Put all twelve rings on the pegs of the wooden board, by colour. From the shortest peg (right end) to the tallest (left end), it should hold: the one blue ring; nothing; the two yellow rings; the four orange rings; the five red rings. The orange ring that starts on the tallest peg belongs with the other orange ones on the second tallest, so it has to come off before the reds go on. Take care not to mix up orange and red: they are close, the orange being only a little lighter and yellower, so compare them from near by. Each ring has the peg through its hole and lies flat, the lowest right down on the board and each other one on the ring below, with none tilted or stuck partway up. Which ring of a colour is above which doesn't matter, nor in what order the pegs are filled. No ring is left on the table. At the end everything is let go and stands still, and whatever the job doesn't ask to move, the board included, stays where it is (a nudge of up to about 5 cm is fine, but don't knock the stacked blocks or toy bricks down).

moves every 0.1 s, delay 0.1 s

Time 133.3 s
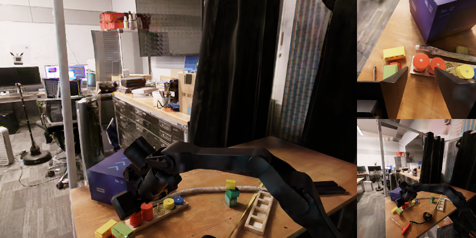C515 R465601390456579544570500571046

hold
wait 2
R502499499
R507497497501501501500
R515496494501502502500
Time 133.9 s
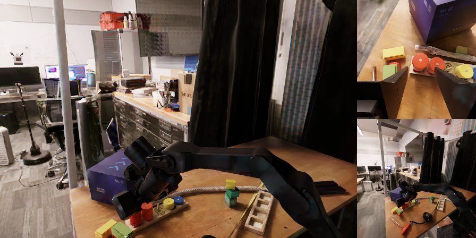C515 R468601389456578545571500570046

R521493492502502502500
R526494490502502502500
R527495489503502502500
R526499489502503502500
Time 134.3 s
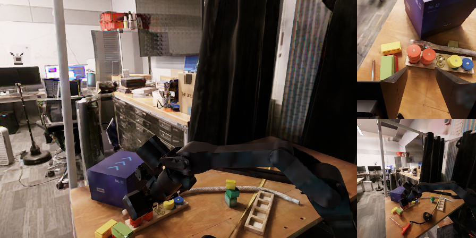C515 R478598385456575548573500568046

R522499491502502502500
R514500494
R506500497
hold
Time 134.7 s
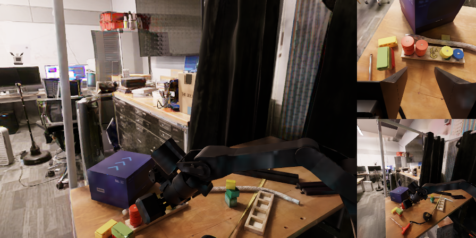C515 R483598384455574550574500567046

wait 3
R500501501
R498502505499497498500
R498505510499492495500
R497507514498488493500
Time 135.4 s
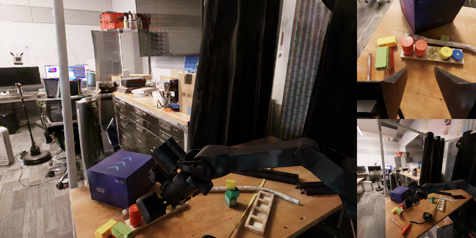C515 R482599386455576547571498570046

R497509518498484493500
R498511522497482493500
R500512524497480493500
R502511525497479495500
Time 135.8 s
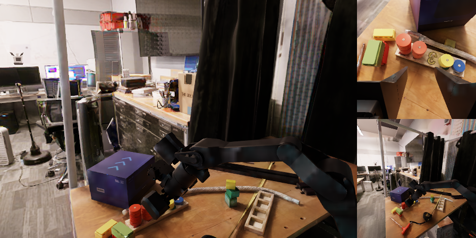C515 R482603394453582533552495585046

R504511526497478497500
R505510525498479499500
R507510523498480500500
R508508522499482502500
